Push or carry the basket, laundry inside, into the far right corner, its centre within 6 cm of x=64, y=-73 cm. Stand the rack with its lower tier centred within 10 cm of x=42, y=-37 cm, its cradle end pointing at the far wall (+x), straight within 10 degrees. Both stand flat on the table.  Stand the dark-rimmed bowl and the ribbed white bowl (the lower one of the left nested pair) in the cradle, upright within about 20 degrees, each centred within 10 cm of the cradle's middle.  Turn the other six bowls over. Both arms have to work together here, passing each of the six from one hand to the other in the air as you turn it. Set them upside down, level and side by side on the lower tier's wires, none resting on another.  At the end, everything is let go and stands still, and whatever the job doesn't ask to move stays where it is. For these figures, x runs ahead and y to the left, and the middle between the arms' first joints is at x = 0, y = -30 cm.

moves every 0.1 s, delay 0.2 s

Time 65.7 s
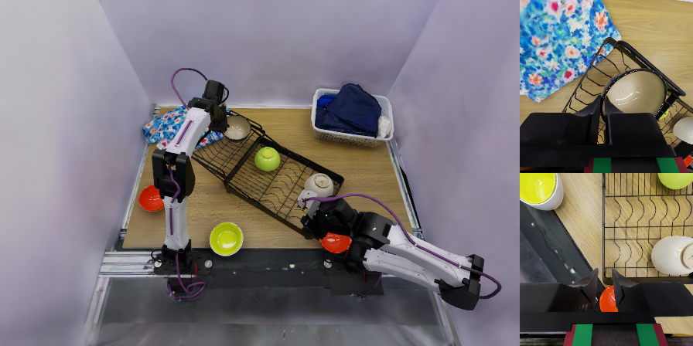C561 R537709319440570538553500585029 L461702417507583555599490503008

L500496500
L500496500
L500496500
L499496500
L499496500501500500514
L499496500501500500510
L500496500501500500509
L499498499
L498501498
L498503498
L498496498
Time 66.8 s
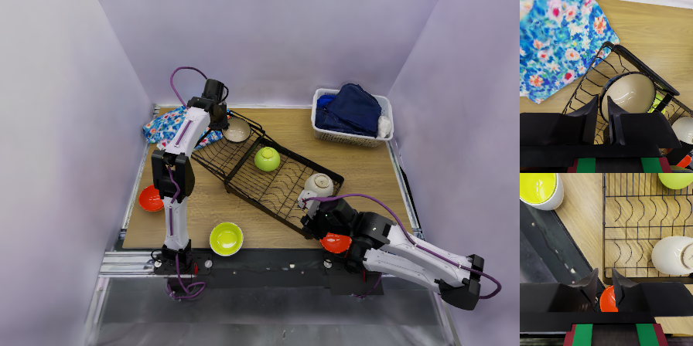C561 R537709318440570538553500585029 L462700417508582557599488503018

L498488498
L498479497
L498478495496500501500
L496481487493499502500
L494487480490499502500
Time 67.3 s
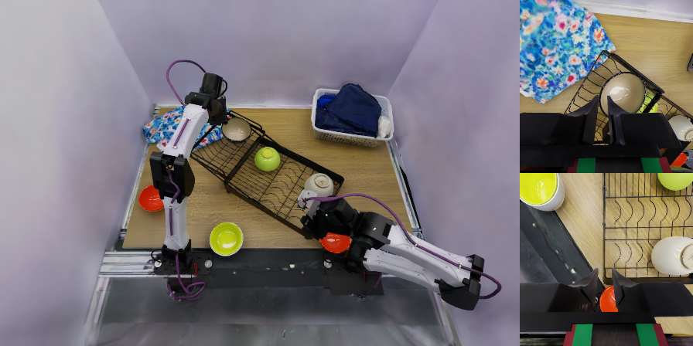C561 R537709319439570538553500585029 L462691419509578562599487502018

L491501467484494503500
L488511456480489503500
L485520440476481502492
L480519427475475501492
L477516413476469501491
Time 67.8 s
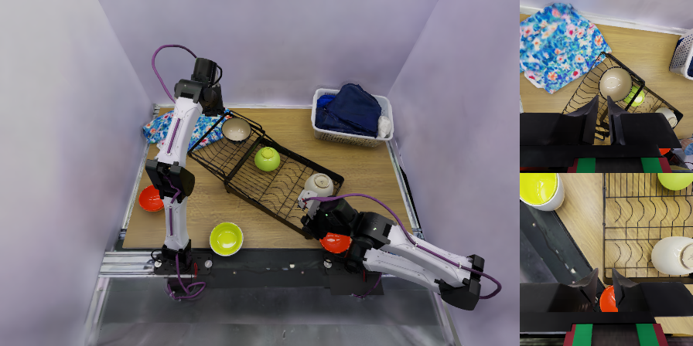C561 R537709318439570538553500585029 L461676413508578562599485507017

L476511407479466501500
L476519408479464502491
L476530411478463502495
L477542421478465503500
L479550427478467503500
